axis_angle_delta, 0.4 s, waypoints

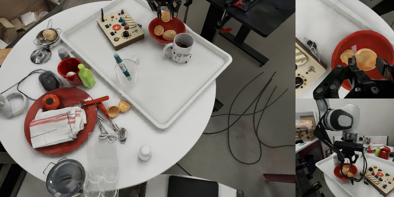R 403 -70 105, -18 3 -98, -57 81 13, 44. Camera 920 393 684, -31 -34 -89, -75 66 0

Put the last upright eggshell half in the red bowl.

position: -1.7 -0.3 -5.0; rotation: -0.01 -0.47 0.88 5.2; gripper: 0.4
